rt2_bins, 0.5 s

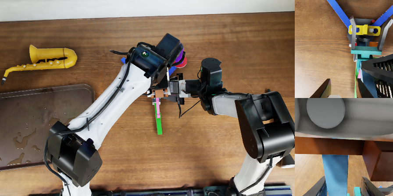R 347 -12 134, 5 99 -12, 89 1 45, 36. L 350 22 190, 30 5 -95, 9 -100 -3, 27. Camera 27 35 890, 36 -1 -93, -4 -100 0

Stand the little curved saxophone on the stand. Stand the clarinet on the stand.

0 128 128 128 128 128 128 156 128 128 127 128 128 128 178
